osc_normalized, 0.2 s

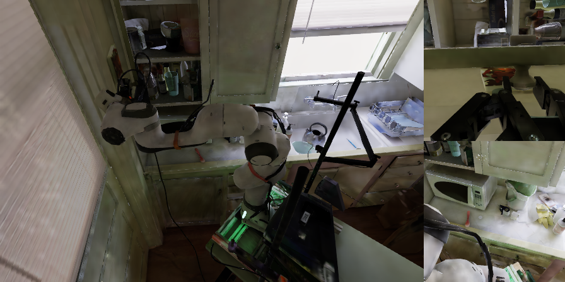R 548 242 719, 76 -65 -4, -2 4 -100, 33. Camera -270 655 1197, 48 -55 -69, -76 -65 0

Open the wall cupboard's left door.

[0.000, 0.000, 0.000, 0.000, 0.000, 0.000, 1.00]
